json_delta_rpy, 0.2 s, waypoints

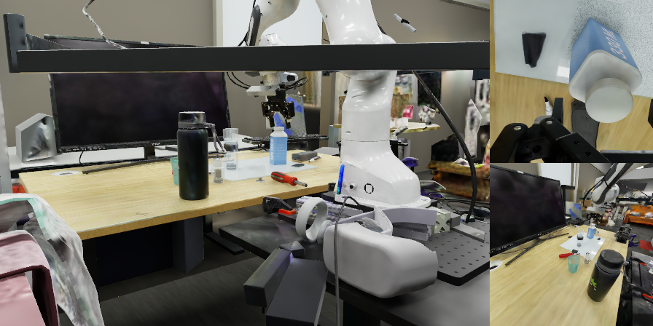R 574 -238 151, 4 -21 -98, 99 17 1, 74. Camera -585 776 286, 80 -58 -18, -59 -81 0

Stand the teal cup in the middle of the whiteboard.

{"arm": {"position": {"x": -2.9, "y": 2.9, "z": 8.4}, "rotation": {"roll": 0.4, "pitch": 0.4, "yaw": -0.1}}}
